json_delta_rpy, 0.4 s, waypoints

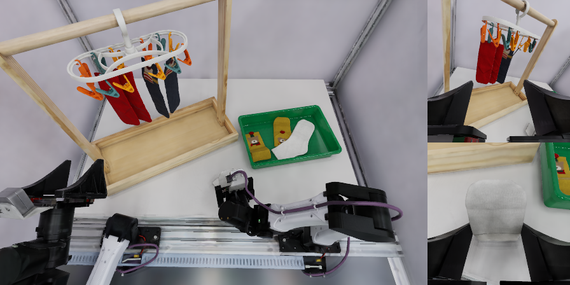R 177 -38 61, 90 25 -35, 28 -96 3, 78. L 94 315 404, 95 0 33, -10 -95 29, 87. Camera -121 8 864, 51 2 -86, 2 -100 -1

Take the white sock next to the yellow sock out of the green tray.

{"right": {"position": {"x": -19.2, "y": -4.0, "z": -7.3}, "rotation": {"roll": -0.1, "pitch": 1.7, "yaw": -1.5}, "grip": 0.83}, "left": {"position": {"x": -0.2, "y": 0.1, "z": 0.2}, "rotation": {"roll": 0.0, "pitch": -0.1, "yaw": 0.0}}}
